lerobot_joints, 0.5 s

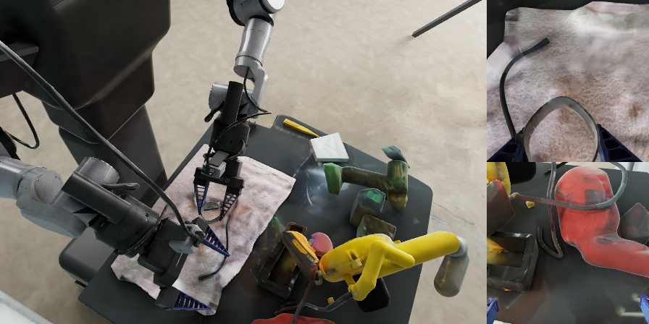R joints 24 -11 7 -136 -13 49 -95, 346 -216 153, 82 13 -56, 15 -99 -1, 103. L joints -41 46 -81 -106 40 16 92, 238 -60 66, 12 -79 -60, -99 -15 1, 52. Camera 494 -397 804, -27 55 -79, 90 44 0
{"right_j1.pos": 23.9, "right_j2.pos": -11.0, "right_j3.pos": 6.5, "right_j4.pos": -135.9, "right_j5.pos": -13.1, "right_j6.pos": 48.8, "right_j7.pos": -94.6, "right_grip.pos": 100, "left_j1.pos": -41.2, "left_j2.pos": 46.2, "left_j3.pos": -81.0, "left_j4.pos": -105.6, "left_j5.pos": 40.4, "left_j6.pos": 15.5, "left_j7.pos": 91.8, "left_grip.pos": 50}

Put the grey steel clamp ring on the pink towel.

{"right_j1.pos": 23.9, "right_j2.pos": -11.0, "right_j3.pos": 6.5, "right_j4.pos": -135.9, "right_j5.pos": -13.1, "right_j6.pos": 48.8, "right_j7.pos": -94.6, "right_grip.pos": 100, "left_j1.pos": -50.9, "left_j2.pos": 37.1, "left_j3.pos": -90.8, "left_j4.pos": -94.6, "left_j5.pos": 47.5, "left_j6.pos": 9.8, "left_j7.pos": 94.9, "left_grip.pos": 11}
